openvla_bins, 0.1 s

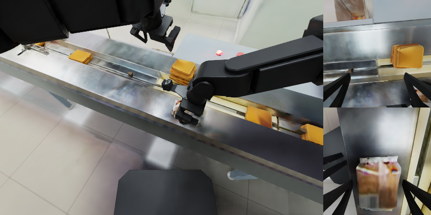R 89 11 456, -12 47 88, 40 -79 47, 94. L -12 -222 455, 16 22 96, 88 41 -24, 99. Base. Camera 458, 0 -51 -86

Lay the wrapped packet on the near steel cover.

130 126 126 128 131 128 242 128 128 128 128 128 128 255 128 128 128
